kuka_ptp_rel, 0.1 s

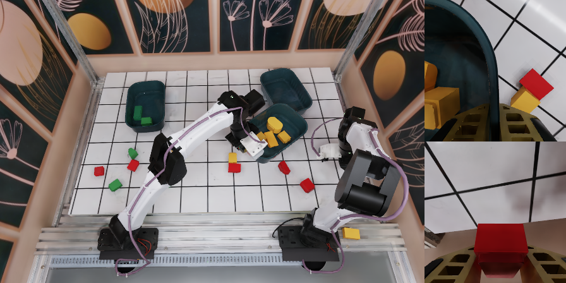R joints -22 91 59 -51 23 -104, 242 -479 82, -5 -40 -92, 98 -18 2, 31. L joints -50 141 141 -81 16 94, 290 -112 117, -12 -29 -95, -58 80 -17, 4. Camera -162 -2 956, 50 2 -87, -1 -100 -2

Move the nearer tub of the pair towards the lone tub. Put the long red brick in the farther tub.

R: GRIP(0.0)
L: PTP_REL {A1 0.03, A2 -0.42, A3 -0.10, A4 -0.05, A5 0.05, A6 -0.16}
L: GRIP(0.0)
